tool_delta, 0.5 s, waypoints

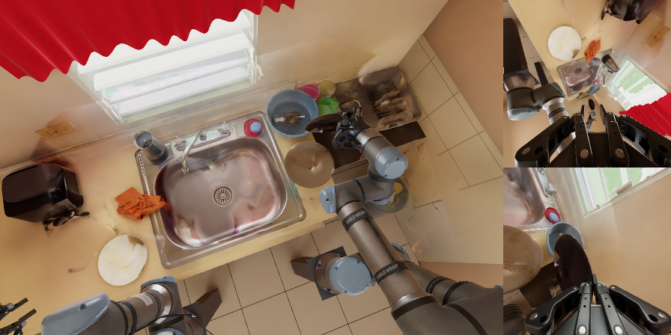R 316 886 468, -18 59 79, 11 -78 61, 6. L -586 808 -132, 61 49 62, -38 -51 78, 35. Camera 1395, 0 95 30, 100 0 0

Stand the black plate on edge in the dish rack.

R273558577498495475495 L501499498500500500501
